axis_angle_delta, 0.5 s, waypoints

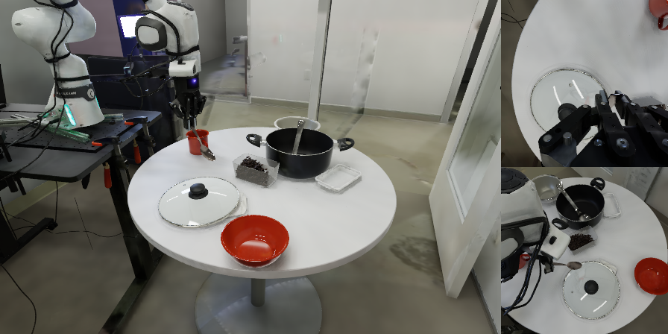R 482 -115 202, -2 -1 -100, 52 85 -2, 14. Camera 838 -971 549, -16 86 -48, 98 19 0

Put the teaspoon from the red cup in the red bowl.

position: 12.2 -18.1 -3.3; rotation: -0.38 -0.90 0.19 7.9; gripper: 0.0
